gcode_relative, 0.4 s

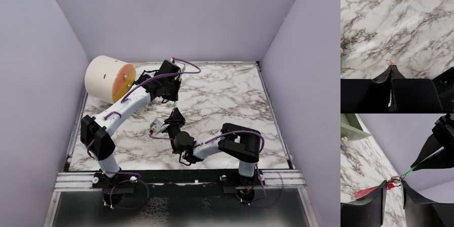R 273 20 191, 96 28 8, 7 -48 87, 30. L 327 9 243, 51 -43 -74, -45 -87 20, 2. Camera -173 44 954, 50 -1 -87, -2 -100 0

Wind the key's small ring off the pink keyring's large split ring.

T1 G91 G1 X0.0 Y0.0 Z0.0 A0.0 B0.0 C0.0 S18.4
T2 G91 G1 X-0.1 Y0.5 Z0.5 A0.0 B0.0 C0.0 S0.0
